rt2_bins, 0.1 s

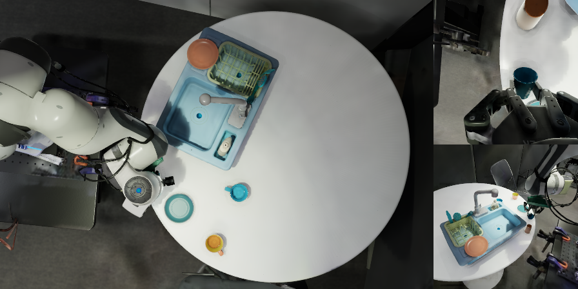R 396 -160 37, -1 4 -100, 96 27 0, 36. Camera 591 -130 1516, 0 7 -100, 100 7 0

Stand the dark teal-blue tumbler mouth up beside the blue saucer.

0 128 128 128 142 132 128 254
